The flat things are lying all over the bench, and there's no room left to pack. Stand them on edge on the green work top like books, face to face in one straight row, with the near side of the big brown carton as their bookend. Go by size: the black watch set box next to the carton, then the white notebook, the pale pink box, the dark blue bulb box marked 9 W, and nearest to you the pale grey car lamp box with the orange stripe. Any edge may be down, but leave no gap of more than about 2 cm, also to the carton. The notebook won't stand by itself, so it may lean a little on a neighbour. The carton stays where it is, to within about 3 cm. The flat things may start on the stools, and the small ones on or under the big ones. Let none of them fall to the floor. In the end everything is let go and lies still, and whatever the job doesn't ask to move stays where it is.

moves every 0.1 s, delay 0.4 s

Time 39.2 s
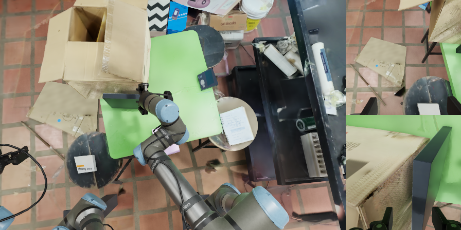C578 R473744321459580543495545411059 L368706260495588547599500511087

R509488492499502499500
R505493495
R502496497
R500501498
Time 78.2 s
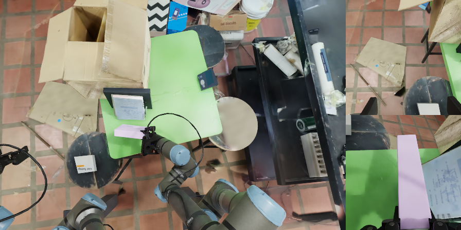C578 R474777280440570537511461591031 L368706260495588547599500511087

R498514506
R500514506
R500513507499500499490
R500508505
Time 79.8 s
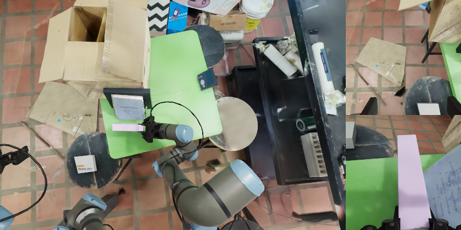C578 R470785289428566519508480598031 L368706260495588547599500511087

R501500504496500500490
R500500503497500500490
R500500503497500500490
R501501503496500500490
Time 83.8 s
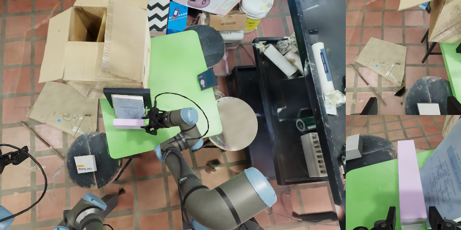C578 R475779295427568504508502600046 L368706260495588547599500511087

R503497501
hold
hold
hold
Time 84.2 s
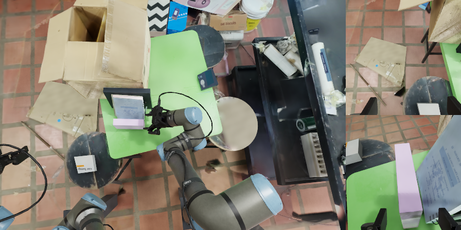C578 R478776295427568505512506599068 L368706260495588547599500511087

R505501507497503501500
R518503525491510501500
R539508551482520502500
R563512573474529504500
R587516586467537507500
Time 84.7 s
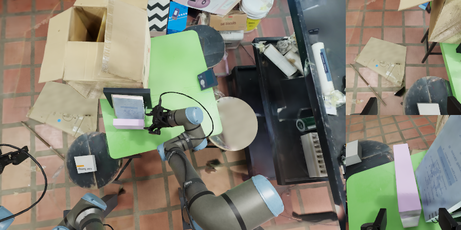C578 R479775295427568506514507599068 L368706260495588547599500511087

R610519589463541509500
R630522585461544512500
R589516551476528509500
R593516541477528510500
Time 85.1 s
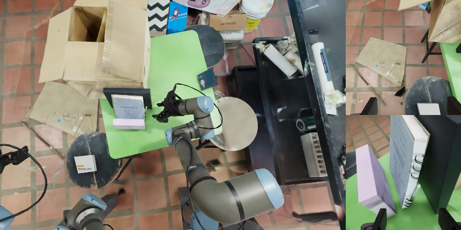C578 R495777314426566510538530587068 L368706260495588547599500511087

R601517535476529512500
R634521540470536516500
R607518522477528514500
R570512511486518509500
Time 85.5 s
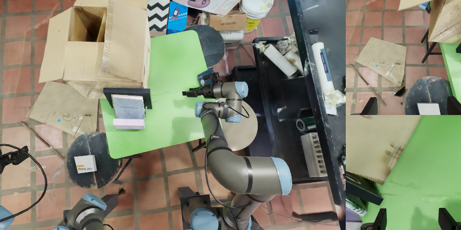C578 R534783338423561519563564544068 L368706260495588547599500511087

R531507504493508504500
R508503501
R500502499
hold
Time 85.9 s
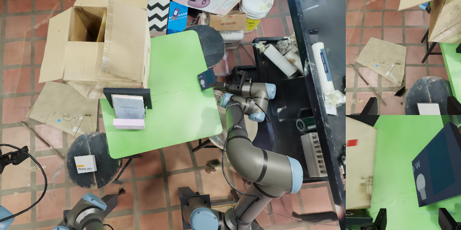C578 R574789348422555531558582499068 L368706260495588547599500511087

R500502499
hold
hold
R503505502498506502500
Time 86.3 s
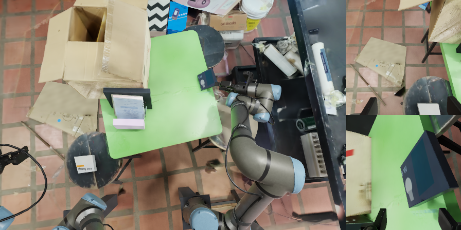C578 R579790349422555532556583494068 L368706260495588547599500511087

R505509505496511505500
R507513507494516507500
R507513507494516507500
R507513506494516506500
R507513506494516506500
R507513507494516506500
R507513507493516507500
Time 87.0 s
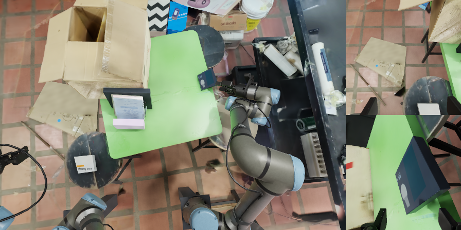C578 R580793350424552540549585483068 L368706260495588547599500511087

R507513507493516507500
R507513506493516507500
R502512507496511504500
R495510508498505502500
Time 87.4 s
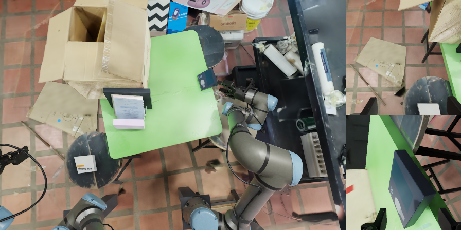C578 R583797353429549551537587468068 L368706260495588547599500511087

R490508509
R489507510
R489507510
R489508510
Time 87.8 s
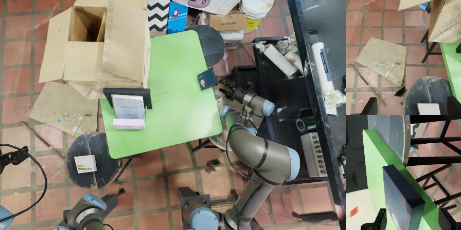C578 R585802355435548559525587457068 L368706260495588547599500511087

R489508509
R489508509
R489507509
R489507510
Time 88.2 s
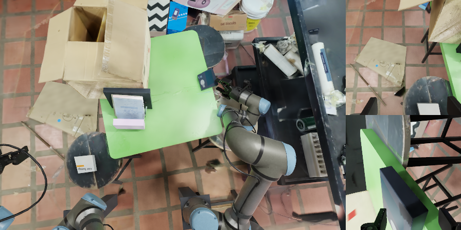C578 R581804359435548559524587457068 L368706260495588547599500511087

R492501507500500500489
R496496504500500500489
R500489501500500500483
R501485500500500500493
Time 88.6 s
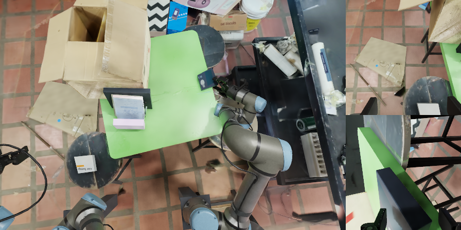C578 R578807362435548559524587457068 L368706260495588547599500511087

R500482500500500500488
R500482500501500500494
R500481502501500500488
R499482502500500500493
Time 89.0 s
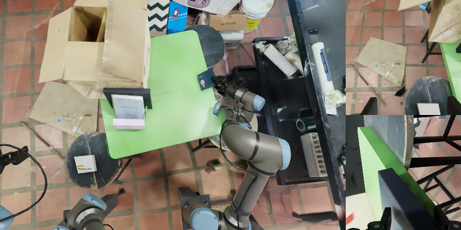C578 R577806363435548559524587456054 L368706260495588547599500511087

R498481504500500500487
R497482505500500500493
R497488504500500500462
R498493503500500500468
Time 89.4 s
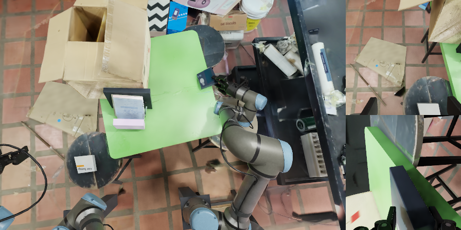C578 R577801363435548560524587457042 L368706260495588547599500511087

R499497501501500500469
R499497501501500500480
R499498501501500500480
R499499500500500500480
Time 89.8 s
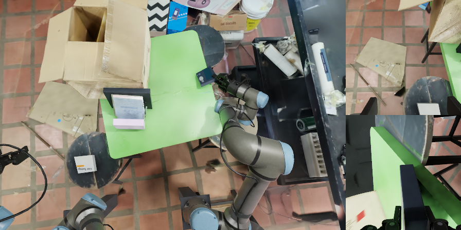C578 R576796364435548559524587456026 L368706260495588547599500511087

hold
hold
hold
hold
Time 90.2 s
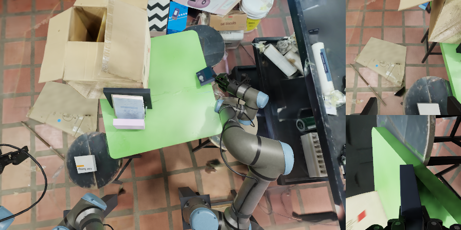C578 R576795365435547560524587457020 L368706260495588547599500511087

R500494500
R500489500
R502486500499500499490
R503486499498499498490
R506487498497498496490
R507487497497498495490
R507492498498499496490
R504496500
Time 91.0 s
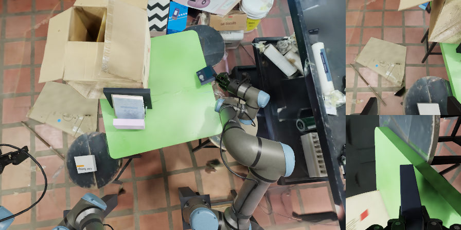C578 R576792365436548559524587456020 L368706260495588547599500511087

hold
hold
hold
hold
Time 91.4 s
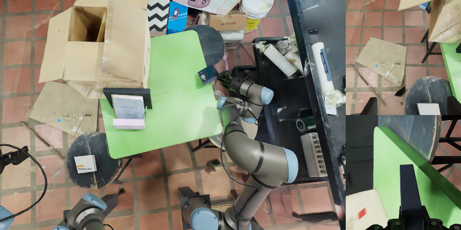C578 R578788364437553556530584454020 L368706260495588547599500511087

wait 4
R496500499499499500490
R487499498498497498490
R472498496496495496490
R456496493495492494490
R443496487493489493490
R433495479492485491490
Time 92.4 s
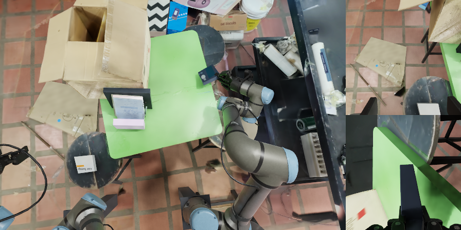C578 R578788364437553556530584454020 L368706260495588547599500511087

R425494469490483489490
R421494457490480487490
R421494445489478485490
R424493434489475484490
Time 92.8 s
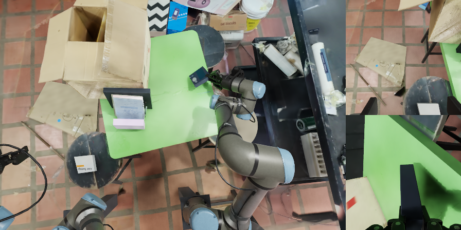C578 R562788361435562544541577451020 L368706260495588547599500511087

R430492423489472484490
R439490414489471484490
R450489407490469484490
R461487404490469484490
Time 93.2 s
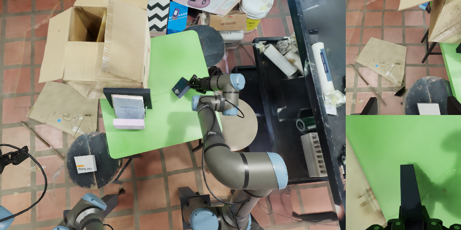C578 R534787346439577518564562455020 L368706260495588547599500511087

R473485404490469486490
R484483408491470486490
R495483415492472488490
R502483425492474489490
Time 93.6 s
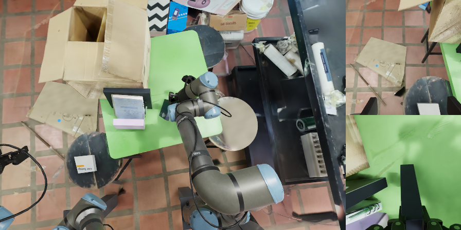C578 R512784315455588486588541475020 L368706260495588547599500511087

R507484436493477491490
R508486449494481492490
R509490462496486494490
R506493477498491496490
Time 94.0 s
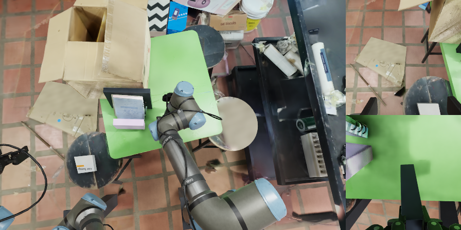C578 R506778283480591463597524506020 L368706260495588547599500511087

R503497490499496499490
R500499497
hold
hold
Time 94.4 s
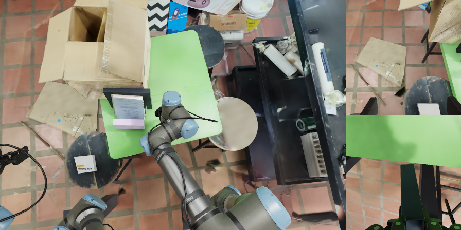C578 R508774266498588453595516526020 L368706260495588547599500511087

hold
R495501502501496500490
R481504509504485501490
R460508518508470502490
